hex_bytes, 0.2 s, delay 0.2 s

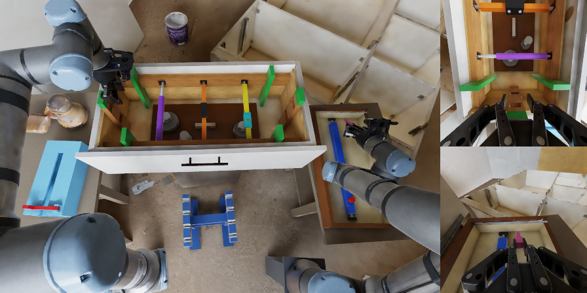R 586 861 441, 1 64 77, 100 0 -1, 18. L -327 662 446, 0 100 -1, 3 -1 -100, 52. Camera 1476, 2 93 37, 100 -2 0

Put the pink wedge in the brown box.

7A580384D800800800FEE800800800800800800668
